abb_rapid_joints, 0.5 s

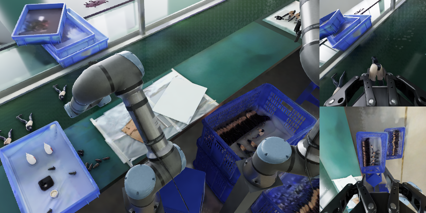R joints -117 -98 -70 -110 96 44, 406 -600 403, -7 16 -98, -95 -32 2, 70. L joints -63 -129 -104 2 72 45, 762 422 64, 68 0 -73, -31 -90 -29, 44. Camera -396 299 1096, 64 -16 -76, -24 -97 0
T_ROB_R: MoveAbsJ [-116.7,-98.3,-69.8,-109.9,96.1,44.1], vmax, fine, tool0;
T_ROB_R: g_MoveTo 69.6;
T_ROB_L: MoveAbsJ [-63.3,-128.9,-103.8,2.3,72.3,45.4], vmax, fine, tool0;
T_ROB_L: g_MoveTo 44.5;

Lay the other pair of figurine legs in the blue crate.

T_ROB_R: g_MoveTo 70.1;
T_ROB_L: MoveAbsJ [-63.9,-128.6,-103.4,1.3,72.4,45.1], vmax, fine, tool0;
T_ROB_L: g_MoveTo 4.0;
